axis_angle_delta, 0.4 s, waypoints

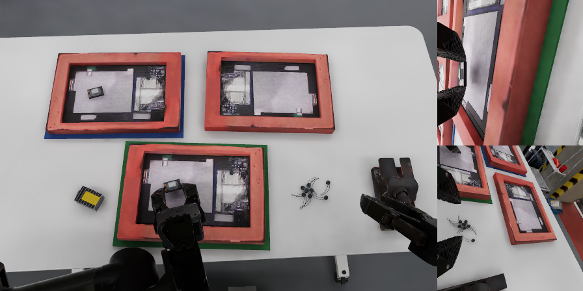R 347 -298 169, 65 38 -65, 3 -88 -48, 48. L 409 78 38, 72 19 -67, -25 97 1, 35. Camera 161 -5 859, 39 -2 -92, -1 -100 2

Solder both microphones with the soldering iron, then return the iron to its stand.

right position: -0.6 -11.1 -3.5; rotation: 0.28 0.37 -0.89 13.9; gripper: 4.2
left position: 0.0 -0.1 -0.1; rotation: -0.89 -0.22 -0.40 0.3; gripper: 5.0
